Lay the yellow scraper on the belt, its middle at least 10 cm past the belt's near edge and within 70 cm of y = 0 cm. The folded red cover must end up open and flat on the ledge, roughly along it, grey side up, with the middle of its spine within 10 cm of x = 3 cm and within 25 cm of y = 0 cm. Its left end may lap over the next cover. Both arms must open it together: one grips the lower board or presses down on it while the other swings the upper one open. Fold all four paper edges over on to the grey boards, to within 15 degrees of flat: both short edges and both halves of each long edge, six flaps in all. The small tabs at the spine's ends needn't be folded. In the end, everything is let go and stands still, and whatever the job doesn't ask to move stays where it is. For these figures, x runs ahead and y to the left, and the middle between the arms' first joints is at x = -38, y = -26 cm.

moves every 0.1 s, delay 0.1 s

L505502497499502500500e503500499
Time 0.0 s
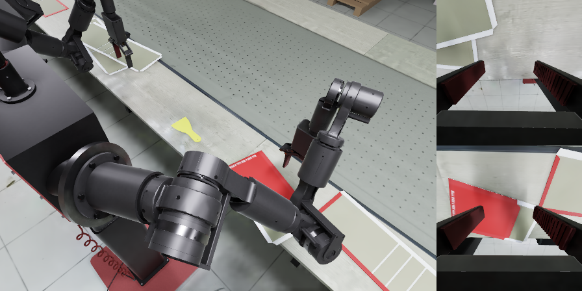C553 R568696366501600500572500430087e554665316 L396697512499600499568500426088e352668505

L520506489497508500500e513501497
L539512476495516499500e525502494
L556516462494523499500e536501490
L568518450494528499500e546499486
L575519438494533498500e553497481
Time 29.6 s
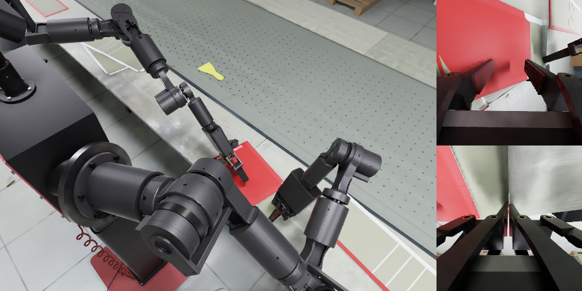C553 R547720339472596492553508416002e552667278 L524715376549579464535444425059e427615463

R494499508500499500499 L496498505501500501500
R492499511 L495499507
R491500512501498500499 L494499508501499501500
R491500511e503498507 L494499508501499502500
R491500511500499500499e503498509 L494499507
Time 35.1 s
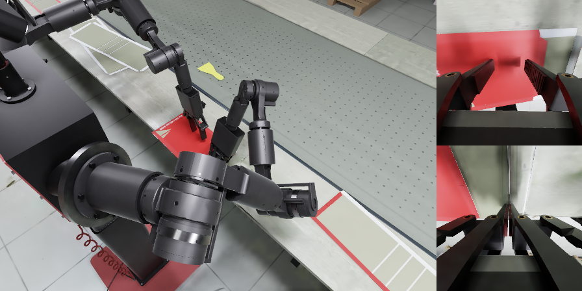C553 R497720386474596486569508428001e538670331 L483718428513599493563487424059e418601487

R489500509 L496502505501499503500
R488500509 L497501505501499503500
R488499509 L497501505502499503500
R492499507 L498501502
R497500503500500500514 L499503500503498504500
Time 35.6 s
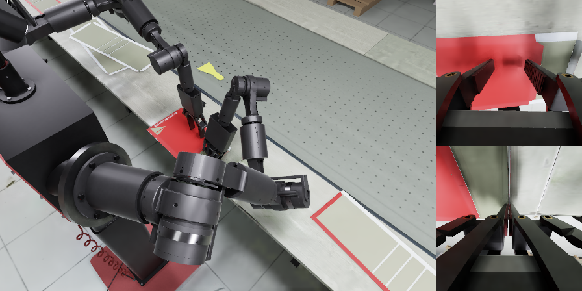C553 R492720390474596486569508428001e536670334 L482719430509600496565491424059e420601483

R499500501500500500508 L499505500505497508500
R500500500506500494506 L500504498505497509500
R500500500511501488500 L501503498505496509500
R499499499513500487500 L501502498503498505500
R499499499513500487500 L500501498
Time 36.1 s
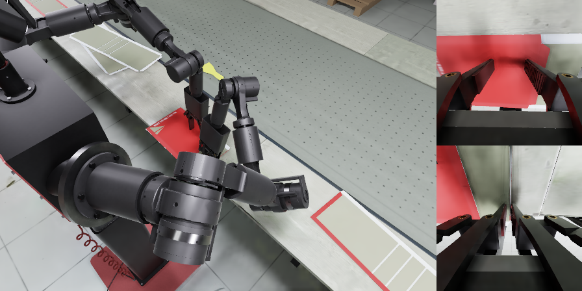C553 R491720390487599499569508428008e536671333 L482721430495600504569507428059e425604472

R500500499508500492500 L503499496
R500500500502499498500e509494499 L506499494
Re511492501 L506500493
L506500493
L506500494
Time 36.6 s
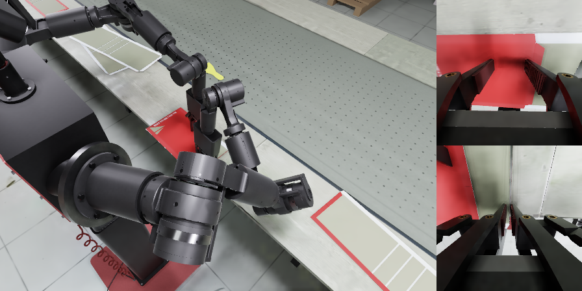C553 R492720390494600506570508429008e538670331 L484721428495600504569507428059e426605467

L505499495
L503499496
Re510492501 L503500496
Re511491501 L504500496
L503500496
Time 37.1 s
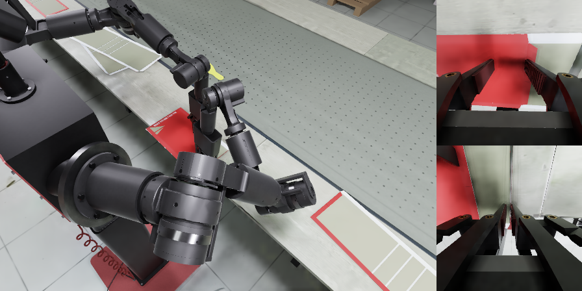C553 R492720390494600506570508429008e539669331 L485721426495600505569507428059e427606464

L503500496
L503500497
L503499497
Re511491501 L502499498
Re512490501 L502500498
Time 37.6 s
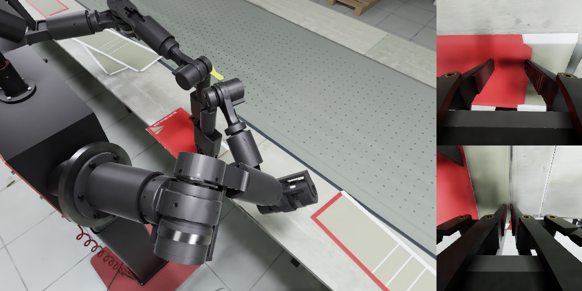C553 R491720390494600506569509428008e540668331 L487721425495600505569507428059e427607462

L502500498
L502500497
L502499497
L502499498
Re510490501 L502500498
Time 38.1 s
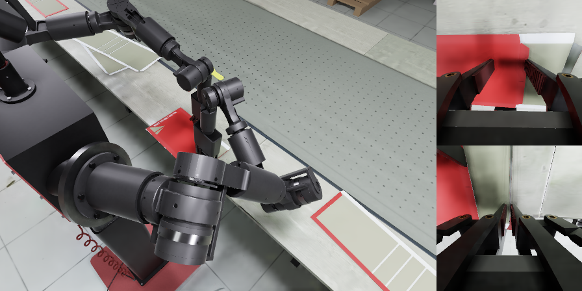C553 R492720390494600506570508429008e543666331 L488721424495600505569507428059e428607460

Re511489501 L502500498
L502500498
L502500498
L502500497
L501499498
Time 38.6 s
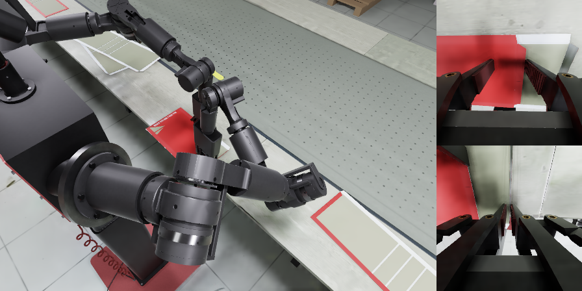C553 R492720390494600506570508429008e545664332 L489721423495600505569507428059e428608459

Re508491501
Re507492501
hold
hold
hold
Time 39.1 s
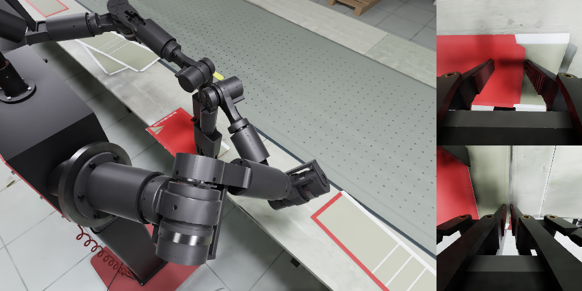C553 R492720390494600506570508429008e546662332 L489721423495600505569507428059e428608458

R499501500 L501501500
L501502499
R500501499 L501502499
R500502500 L501502499
R500502500e507492500 L501503499
R500502500e509490500 L501503499
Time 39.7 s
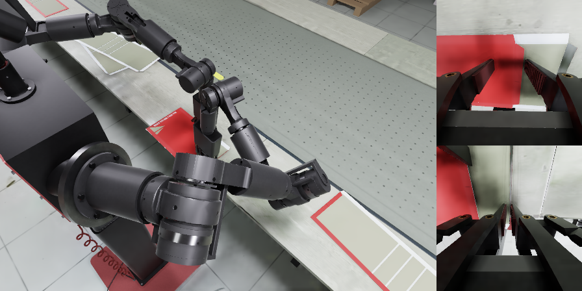C553 R491720390494600506569508429008e547661332 L489721422495600505569507428059e428608458

L501502499
R500502500 L501502500
hold
L500502500
R500502500e507492500 L500503499
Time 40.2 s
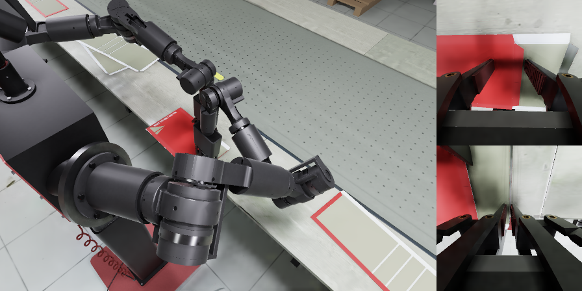C553 R491721390494600506570508429008e549659332 L489722422495600505569507428059e428609457

R500502500e508490500 L500503500
R501502500 L500503500
R500500500 L500500500
R500500500
hold
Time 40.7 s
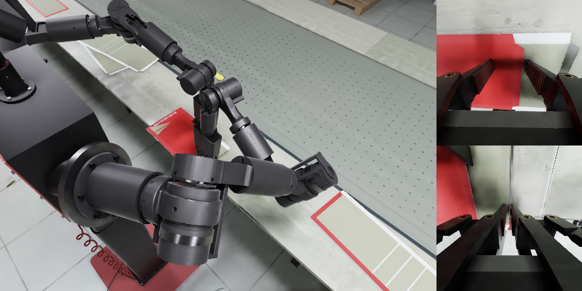C553 R492721390494600506570508429008e550658332 L489723422495600504569507428059e428609457

L500499500
L499498500
hold
hold
hold
hold
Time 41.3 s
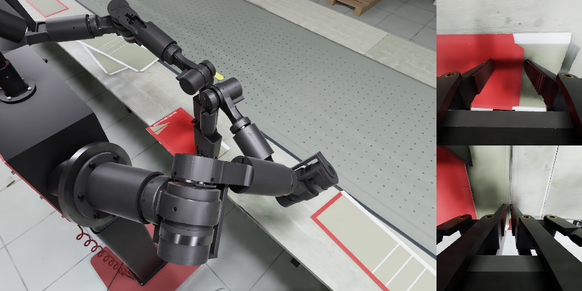C553 R492722390494600506570508429008e551657332 L489723422495600504569507428059e428609457

R500501500500500500492
R500503500500500500492
L499500502
L497500503
Re506491502 L496500504
Re507489502 L496500505
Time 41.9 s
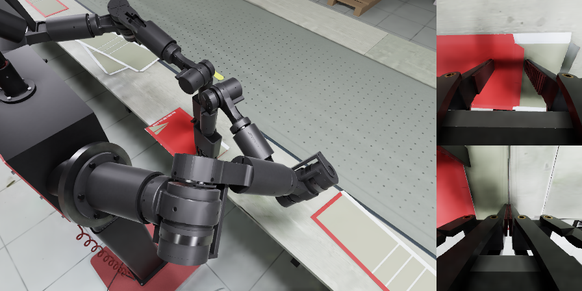C553 R491722391494600506570509429001e551656332 L488723423495600504569507428059e428609459

L497500505
L497500504
L498499503
L499499502
Re506491502 L499498501499500498500
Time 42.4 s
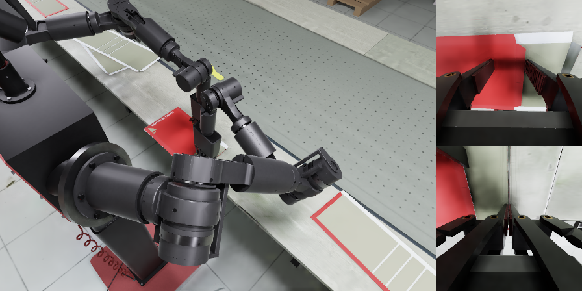C553 R491722391493600507570510429001e553654333 L487722424495600503569506428059e427607465

Re507489502 L500497501497500496500
L500497501495501495500
L499497502494500495500
L500497502494500495500
L500497502494500494500
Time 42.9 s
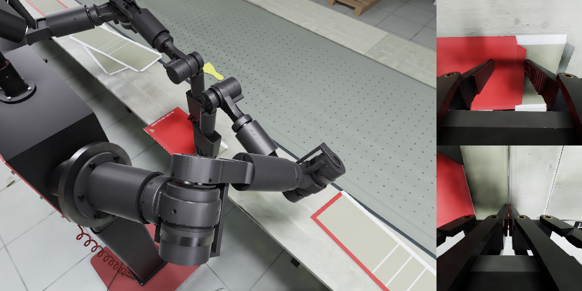C553 R491722391493600507570510429001e554651334 L487721425503600496569495428059e424605473

Re506490502 L501497500498500498500
Re507488502 L502498500501500501500
L502499497502500502500
L501499497502500502500
L502499497502500502500
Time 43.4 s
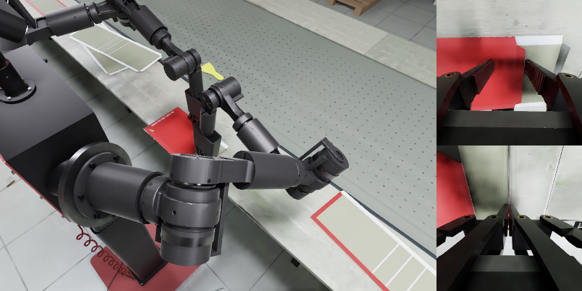C553 R491722391493600507570510429001e556648334 L487720425503600496569495428059e424604475

L502499498
Re505490502 L501499498
Re506488503 L501499499501500501500
L502499499502500502500
L502499498
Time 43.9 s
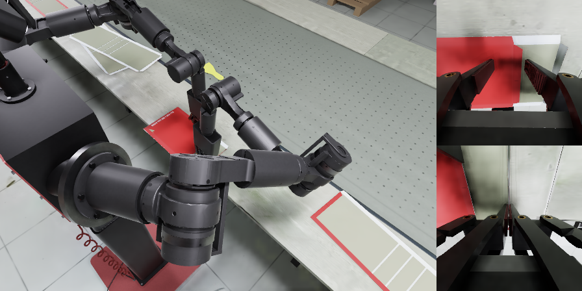C553 R491722391493600507570510429001e557646335 L488720424501600498569498428059e425605470

L501499497501500501500
L501500498502500501500
Re504490502 L502500498502500502500
Re505488503 L502499498
L502499498502500501500
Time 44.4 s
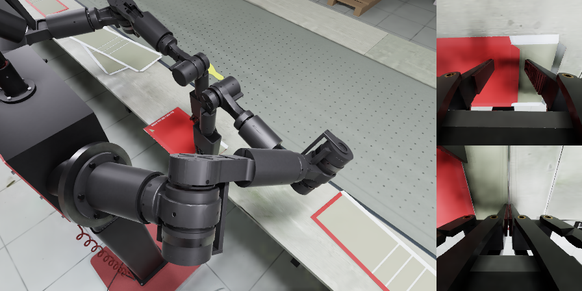C553 R491722391493600507570510429001e558644335 L489719423498600500569501428059e427605465

L501499498
L500499498
hold
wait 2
L498503503502500502500
L495506506503500504500
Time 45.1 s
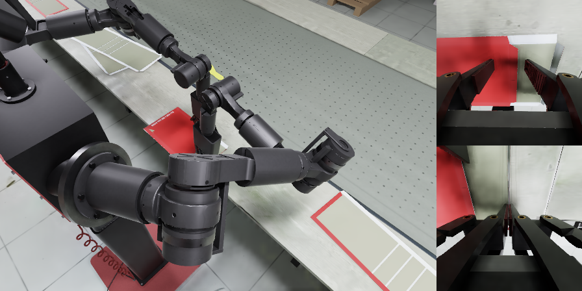C553 R491722391493600507570510429001e558643336 L489719423497600503569505428059e427606462

L496507503
L497507501
L496504503
L495501506
L495500507
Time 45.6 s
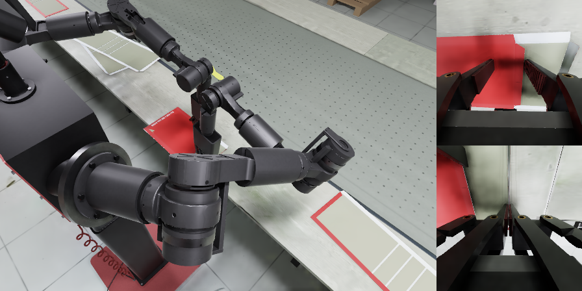C553 R491722391493600507570510429001e558643336 L486722425495600504569507428059e427607462

L496500505
L497497503
L499494502
L499488503
L498483503
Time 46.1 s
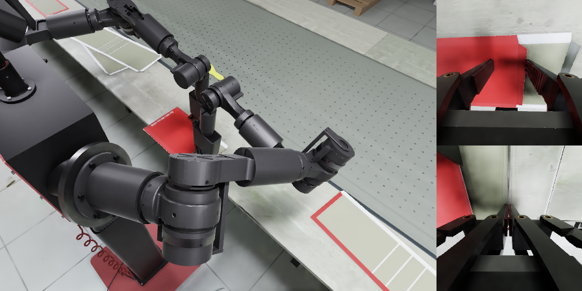C553 R491722392493600507570510429001e558643336 L485719426495600504569507428060e427604465

L497474503
L496468505
L494462508
L492459510
L488457514
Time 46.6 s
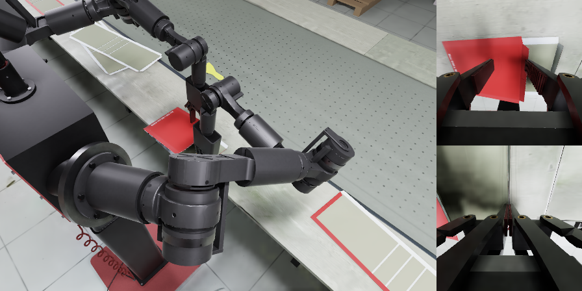C553 R491722391493600507570510429001e558643336 L482703430494600505569508428060e425595470

L487455515
L493474510
L499492503
hold
hold
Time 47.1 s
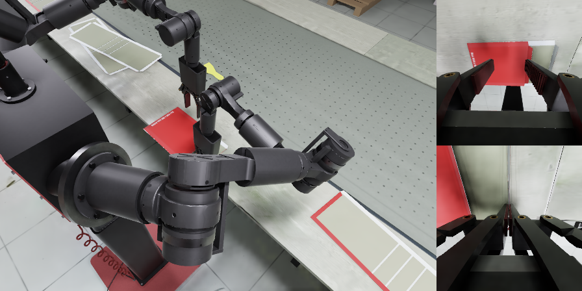C553 R491722391493600507570510429001e558643336 L479691433495600505569507428060e423592473

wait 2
L507518494e506511491
L521558482e517537470
L526587472e521557452
L517573475e514549458
L504534486e505523480
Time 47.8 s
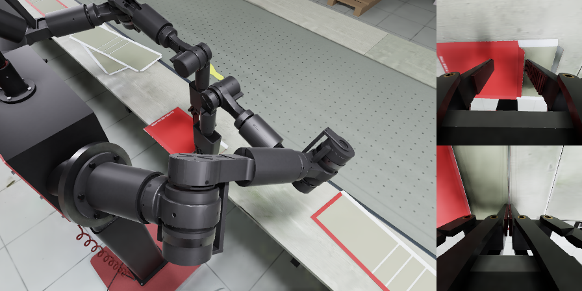C553 R491722391493600507570510429001e558643336 L487719425494600505569508428060e427602464

L500508496
hold
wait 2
L500502501
L500504501
L499504500
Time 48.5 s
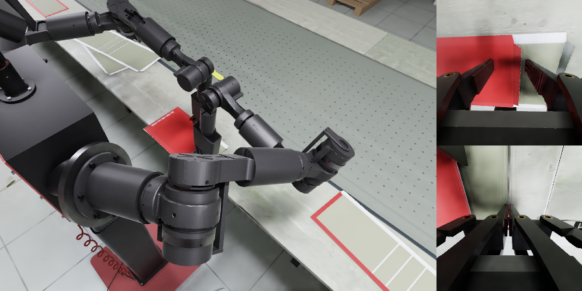C553 R491722391493600507570510429001e558643336 L487721424494600505569507428060e428607460

L499504500
L500503501
L499502502
L498501502
L498500502
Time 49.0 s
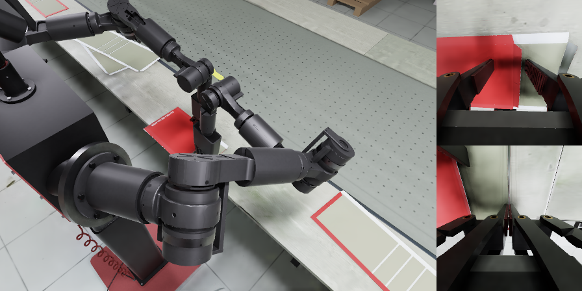C553 R491722391493600507570510429001e558643336 L487722424494600505569507428060e428608460

L499500502
L499500502
L498501502
L498501502
hold
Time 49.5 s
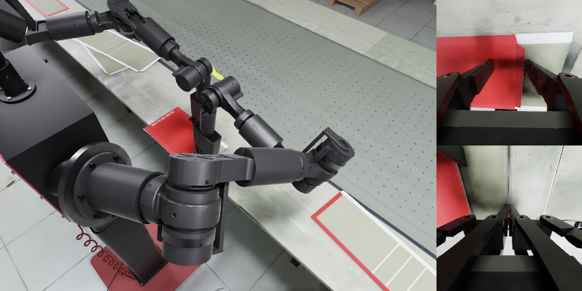C553 R491722391493600507570510429001e558643336 L486722425494600505569507428060e427607462

L499500501
L498500501
L498500502
L498500502
L498500502
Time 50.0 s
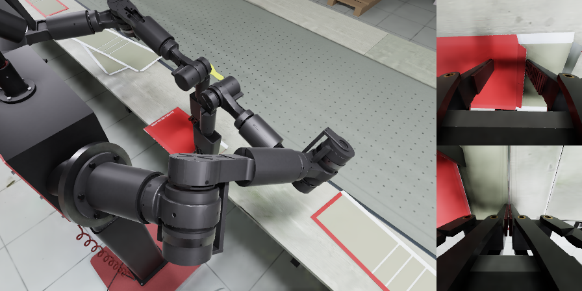C553 R491722391493600507570510429001e558643336 L486722425495600504569506428060e427607463

L498500503
L499500502
hold
L499500502
L499500502
hold
L499497501
L499493501
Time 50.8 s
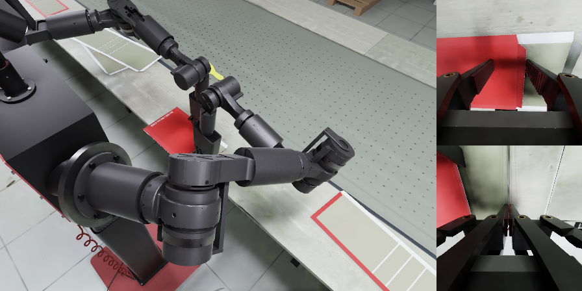C553 R491722392493600507570510429001e558643336 L486722425495600504569506428060e427606464

L499487502
L498483502
L497475504
L496468505
L494463508
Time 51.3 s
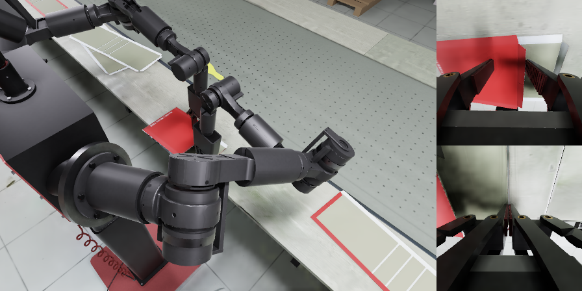C553 R491722392493599507570510430001e558643336 L484711427495600504569507428060e425599468

L492459511
L488457514
L486456516
L492474511
L499493504
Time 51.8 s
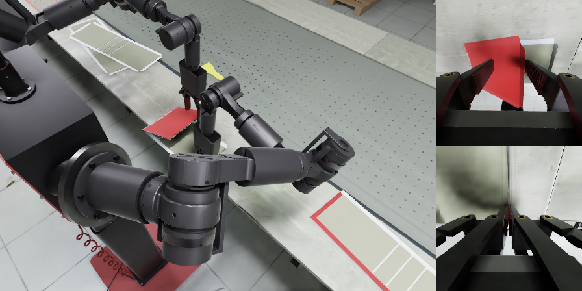C553 R491722392493600507570510429001e558643336 L479691433495600504569507428060e421588476

hold
hold
L494482506500500500487
L488463512500500500487
L484460518499500498477
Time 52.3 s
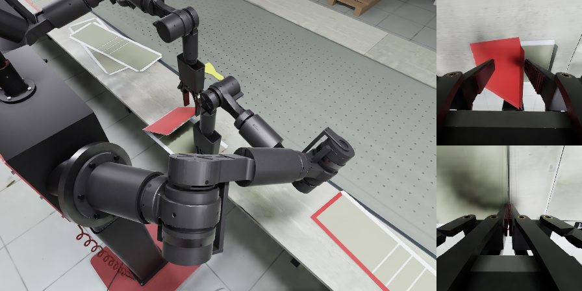C553 R491722391493600507570510429001e558643336 L477684436495600505569507428046e418585481

L482464520497500496488
L480468523496500496480
L479471524496500497488
L484481519498500498483
L490490513500499499492
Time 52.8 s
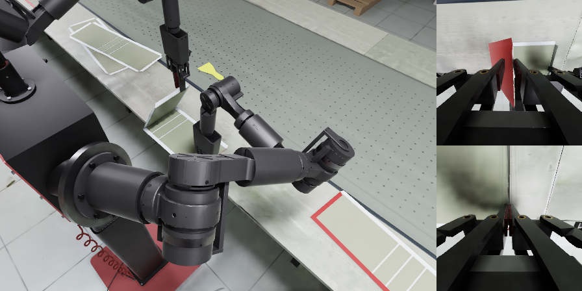C553 R491722391493600507570510429001e558643336 L466670447500600500569500428016e406577496

L492493509500500500495
L492493509
L492493509
L494495506
L494496506500500500491
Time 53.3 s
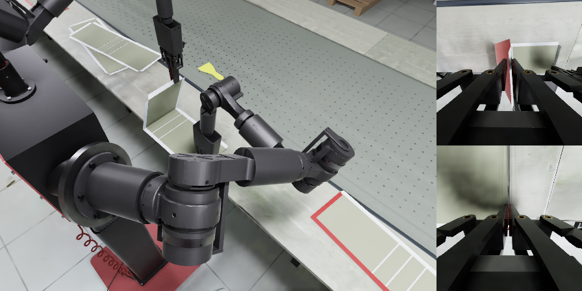C553 R491722391493600507570510429001e558643336 L462667451499600500569501428009e401576501

L492496509500500500491
L492495510
L491496510
L491496510
L494497506
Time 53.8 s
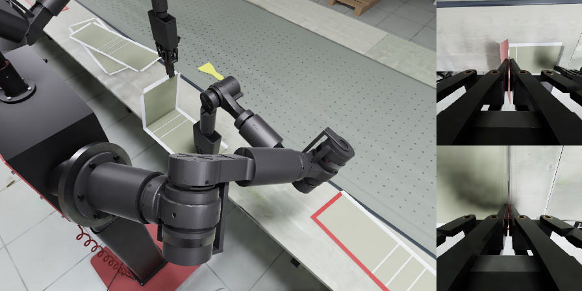C553 R491722391493600507570510429001e558643336 L458665456499600500569501428002e396575505

L494498507
L491498509
L490498510
L491499510
L491499510
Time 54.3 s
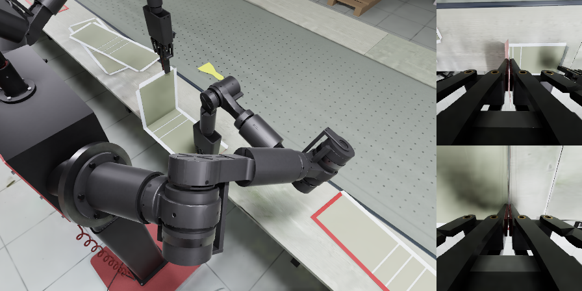C553 R491722391493600507570510429001e558643336 L453664460499600500569501428002e391575509

L490499510
L492498509
L492499509
L491501509
L490501510
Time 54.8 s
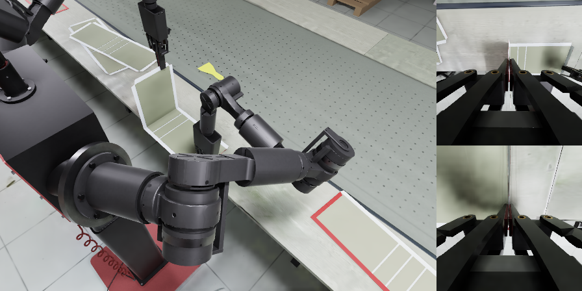C553 R491722391493600507570510429001e558643336 L448663466499600500569501428002e385576513

L490501510
L491501510
L491501511
L490501511
L491501509
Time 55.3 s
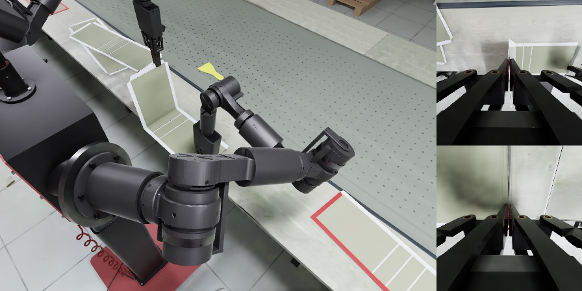C553 R491722391493600507570510429001e558643336 L443664471499600500569501428002e380577517

L492502508
L491503509
L491503510
L491504510
L491504510
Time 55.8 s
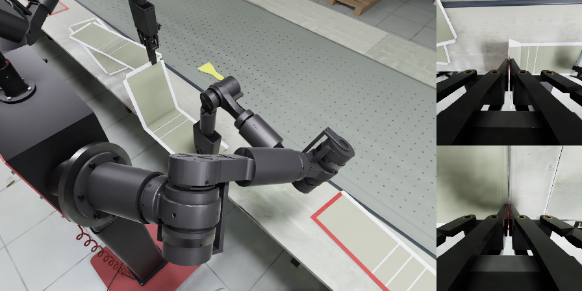C553 R491722391493600507570510429001e558643336 L438666476499600500569501428002e374579520

L491504510
L491503510e488511508
L492503508e490511507
L492505508
L491506509
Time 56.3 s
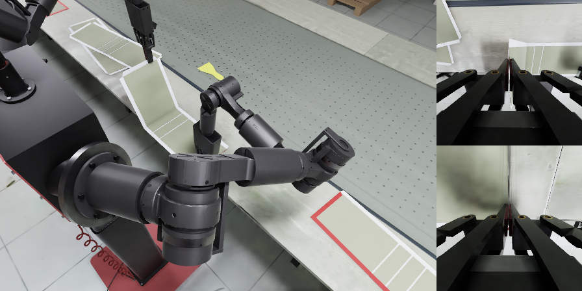C553 R491722391493600507570510429001e558643336 L434668480499600500569501428002e368583523

L491507509
L491507509
L492506509
L492506509
L491507509e488511505
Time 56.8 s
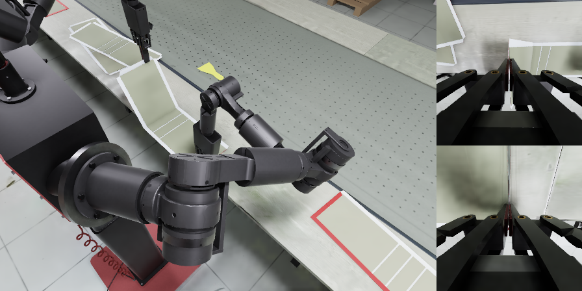C553 R491722391493600507570510429001e558643336 L429671485499600500569501428002e362585526

L492506508e489512505
L492507508
L492509508
L493509508
L493509508
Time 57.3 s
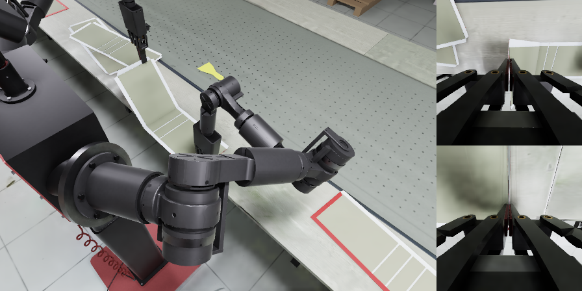C553 R491722391493600507569509429001e558643336 L425675489499600500569500428001e356589527

L492509508
L492509508
L492509508e489511503
L493508507e490512503
L493510506
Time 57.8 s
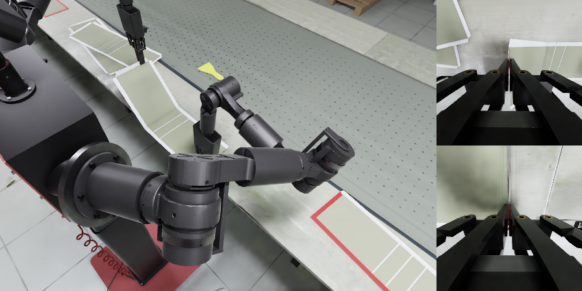C553 R491722391493600507569509429001e558643336 L421680494499600500569500428001e350592529

L494511507
L493511507
L494511507
L494511507
L493511506
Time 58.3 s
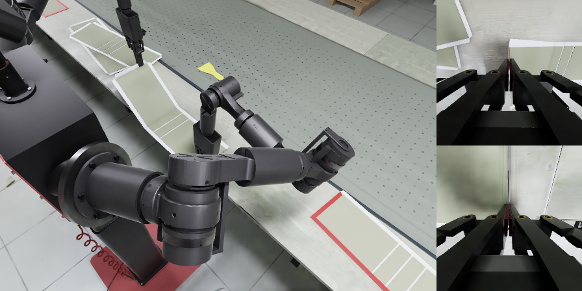C553 R491722391494600507569509429001e558643336 L418685497500600500569500428001e346595529

L493511506e490510501
L494511506e491511501
L494512505
L495512505
L495513504
